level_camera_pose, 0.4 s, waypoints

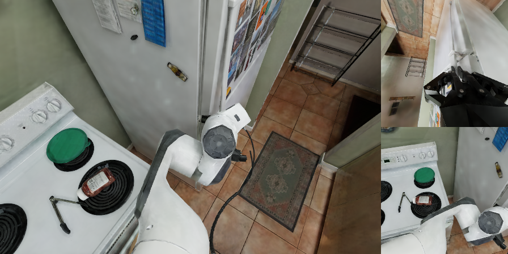R 113 604 431, 15 71 69, -97 -1 23, 17. Camera 878, 0 84 55, 100 0 0
R528651358515571569403499523017

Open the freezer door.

R543651350511571570401500516000
